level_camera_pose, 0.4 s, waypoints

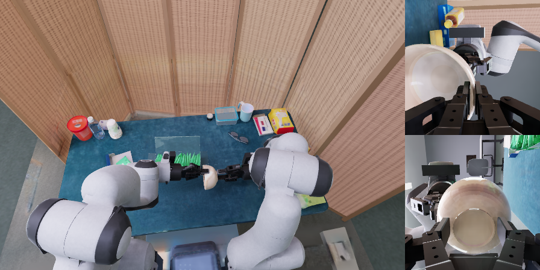R 95 1018 476, -99 -1 -12, -1 100 -1, 54. L 24 965 465, 97 20 11, 20 -98 2, 5. Camera 1228, 1 82 57, 100 -2 0
R524754369401499488499600499054 L506741366597520511520402502005

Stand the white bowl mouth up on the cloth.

R524754369401499488499600499085 L506741367597519512519402502000
